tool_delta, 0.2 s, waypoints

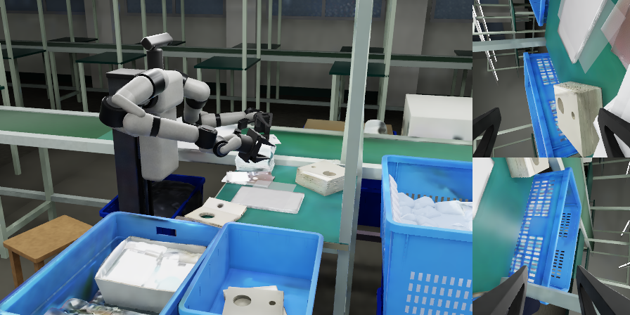R 111 551 1571, 82 38 42, 38 -92 9, 43. L 134 635 2030, 25 32 -91, -8 95 31, 88. Camera 812, 0 34 94, 100 0 0

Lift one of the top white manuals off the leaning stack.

R500500500500500500501 L502511485499500499502
